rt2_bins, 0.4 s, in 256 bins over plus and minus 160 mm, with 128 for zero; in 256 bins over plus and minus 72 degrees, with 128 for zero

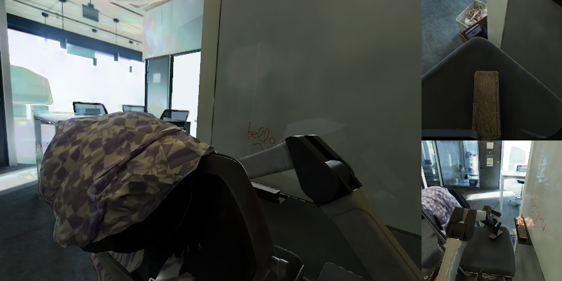R 557 -105 49, 54 -41 -74, -60 -80 1, 74. Camera 117 395 434, 67 -73 -15, -73 -68 7

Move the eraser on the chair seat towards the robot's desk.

0 141 120 120 127 127 129 1
